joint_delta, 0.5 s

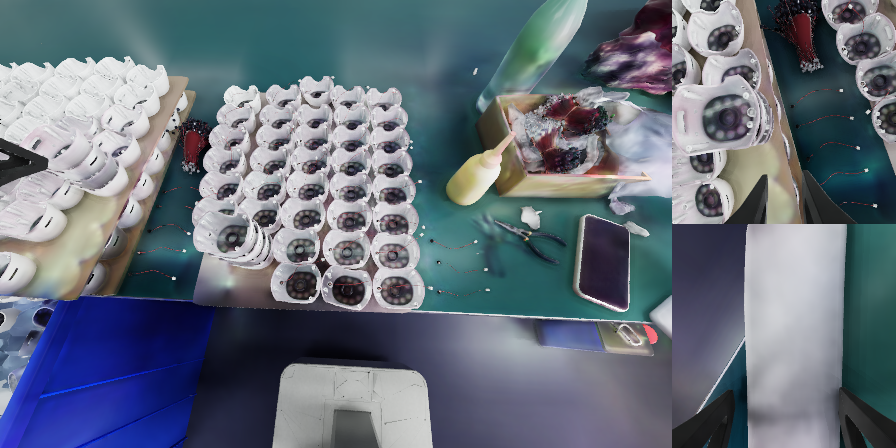R joints 0 -65 24 75 18 41 69, 379 -567 15, -18 28 -94, 85 53 0, 62. L joints 9 88 -40 -118 85 32 -24, 481 425 202, 54 0 -84, -26 -95 -17, 21. Camera 312 39 424, 40 4 -92, 4 -100 -2

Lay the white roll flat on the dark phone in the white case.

R506491496514491493502480 L500500500500500500500501
